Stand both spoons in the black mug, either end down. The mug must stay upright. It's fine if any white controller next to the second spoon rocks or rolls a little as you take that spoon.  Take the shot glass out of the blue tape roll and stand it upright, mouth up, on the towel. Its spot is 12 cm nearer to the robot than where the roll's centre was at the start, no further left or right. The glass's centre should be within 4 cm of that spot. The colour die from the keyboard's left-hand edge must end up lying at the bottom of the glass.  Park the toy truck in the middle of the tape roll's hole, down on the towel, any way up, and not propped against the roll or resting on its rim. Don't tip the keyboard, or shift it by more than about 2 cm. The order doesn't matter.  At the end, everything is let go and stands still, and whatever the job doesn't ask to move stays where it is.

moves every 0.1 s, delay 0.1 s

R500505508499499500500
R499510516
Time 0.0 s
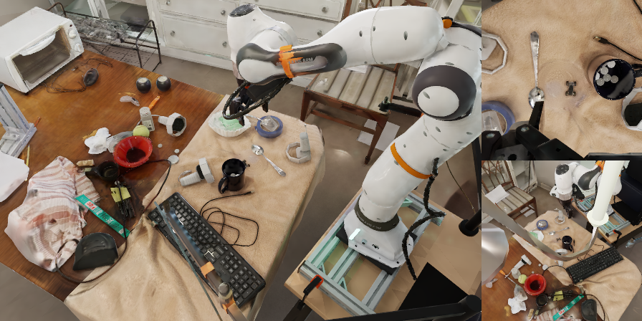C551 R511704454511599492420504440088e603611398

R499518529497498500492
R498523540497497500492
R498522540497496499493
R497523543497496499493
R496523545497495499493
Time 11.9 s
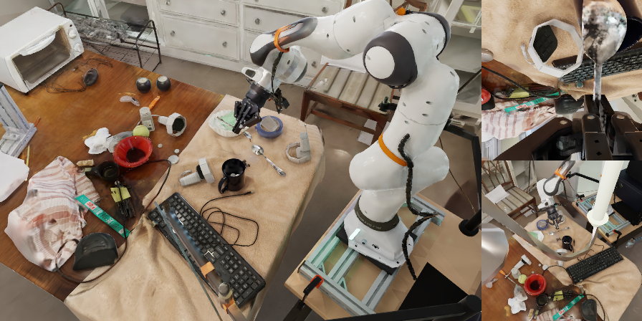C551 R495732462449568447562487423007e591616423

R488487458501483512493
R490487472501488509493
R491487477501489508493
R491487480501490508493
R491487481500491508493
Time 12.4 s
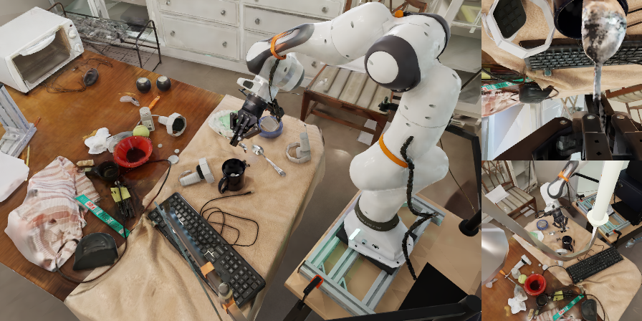C551 R494731451452565441573492432007e591616420

R490487482500492508493
R491487485500493507493
R491487490500494506493
R491487492500495505493
R491487493500495505493
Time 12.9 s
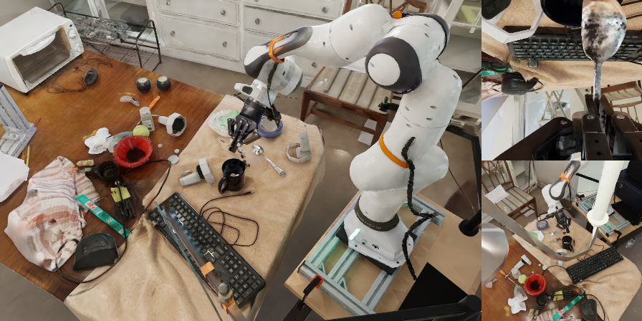C551 R493731445453563438578496437007e590615419

R491487492500495506493
R491487491500495506493
R491487492500495505493
R492488495500496505493
R492487498500497504493
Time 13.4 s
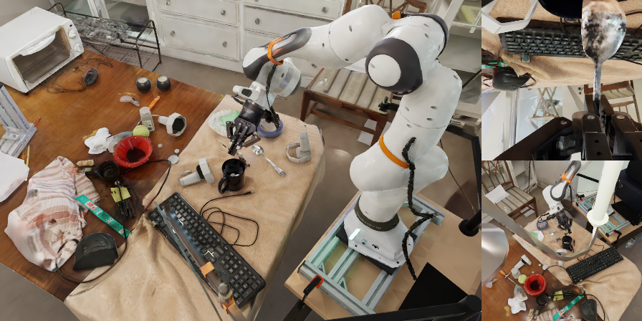C551 R493731441454562436580498440007e590615419

R493487500499498504493
R493487501499499504493
R493487501499499504493
R493488502499499503493
R494489503500499503493
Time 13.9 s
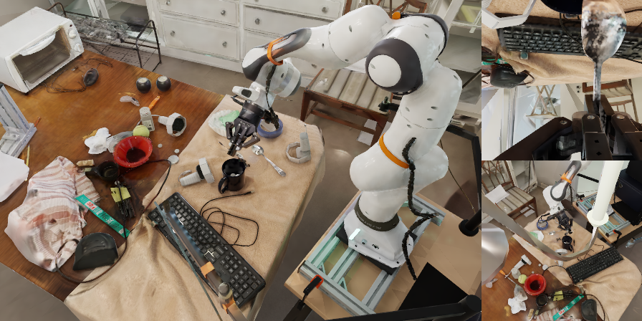C551 R492730441454561436581499441007e590615418

R494491504
R495493504
R497497503
R499500502
hold
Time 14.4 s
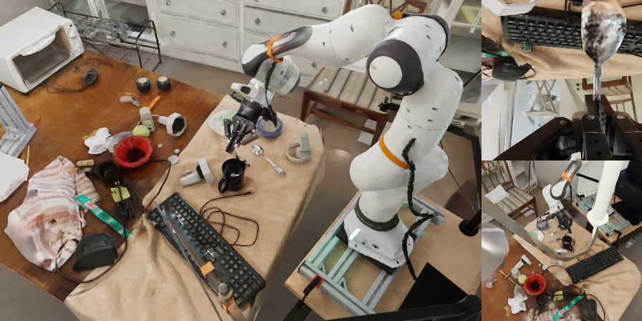C551 R491728441453560436581501442007e590615418

hold
R499502500
R499502499
R499502499
R499502499
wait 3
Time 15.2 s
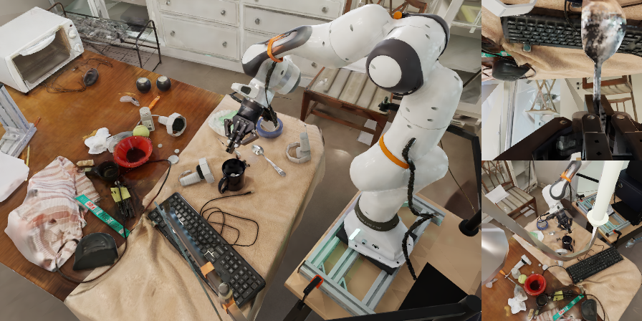C551 R491728441453560435581500442007e590615418

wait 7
R500510500
R499519500
R498534501
R498544501
R499541500
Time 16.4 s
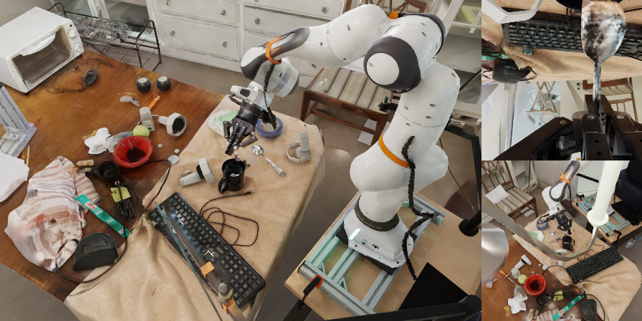C551 R490733442453560435581501441007e589617422

R500540500
R501535500
R500530501
R500526501
R499521502
